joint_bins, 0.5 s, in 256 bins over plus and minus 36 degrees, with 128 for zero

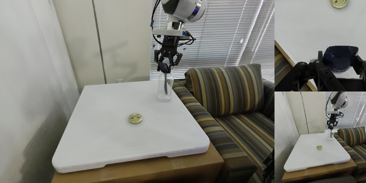R joints -10 49 -2 -72 24 110 54, 708 -53 189, -9 38 -92, 97 24 0, 54. Camera 323 462 436, 65 -57 -50, -67 -75 -2

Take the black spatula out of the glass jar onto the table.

133 99 125 131 126 100 143 41
